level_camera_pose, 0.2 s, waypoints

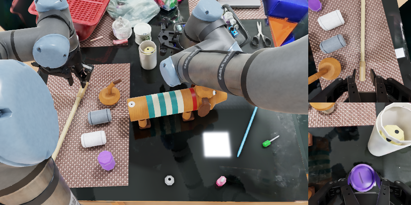R 40 848 586, -31 95 0, 1 0 100, 66. L -272 784 502, -3 99 -13, -97 0 23, 41. Camera 854, -2 88 48, 100 2 0
R510712396469595500501500600066 L432696375497599487403500523041

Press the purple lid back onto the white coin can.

R510711396469595500501500600025
